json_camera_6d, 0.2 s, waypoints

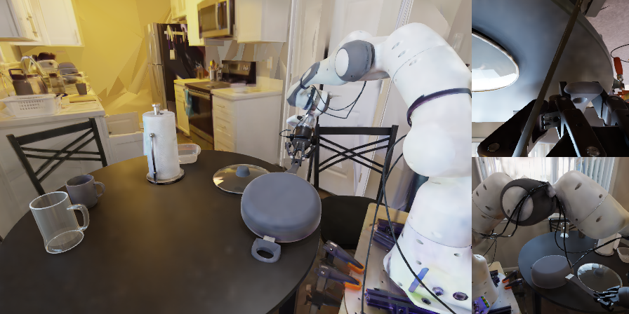R 263 25 1022, -30 90 -33, 91 16 -39, 29. Camera 527, -1 -91 -41
{"arm": {"position": [0.263, 0.025, 1.022], "rotation": [0.297, 0.415, 0.860, 0.907, 0.157, -0.390], "gripper": 0.029}}

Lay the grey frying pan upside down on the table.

{"arm": {"position": [0.272, 0.053, 1.032], "rotation": [0.304, 0.311, 0.901, 0.921, 0.146, -0.361], "gripper": 0.000}}
